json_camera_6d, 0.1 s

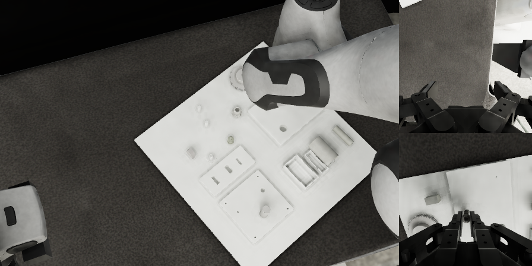R 177 -95 1078, 0 36 93, 50 81 -31, 12. L -253 178 706, 3 38 92, 33 87 -37, 85. Camera 1033, 0 -36 -93
{"right": {"position": [0.177, -0.095, 1.078], "rotation": [0.864, -0.468, 0.186, 0.503, 0.807, -0.309], "gripper": 0.012}, "left": {"position": [-0.253, 0.178, 0.706], "rotation": [0.942, -0.319, 0.100, 0.333, 0.868, -0.367], "gripper": 0.085}}

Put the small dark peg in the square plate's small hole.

{"right": {"position": [0.178, -0.093, 1.076], "rotation": [0.864, -0.470, 0.183, 0.504, 0.806, -0.309], "gripper": 0.000}, "left": {"position": [-0.253, 0.178, 0.706], "rotation": [0.943, -0.319, 0.100, 0.333, 0.868, -0.368], "gripper": 0.085}}
